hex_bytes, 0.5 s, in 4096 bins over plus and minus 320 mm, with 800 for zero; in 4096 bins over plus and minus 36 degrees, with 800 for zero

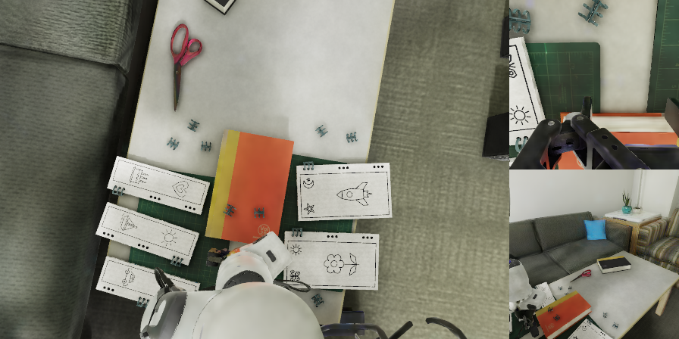R 17 916 -150, 0 100 -1, -98 1 18, 72. Camera 965, 5 100 5, 100 -5 0

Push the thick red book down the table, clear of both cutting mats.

77E80887E7FA7F98012E4
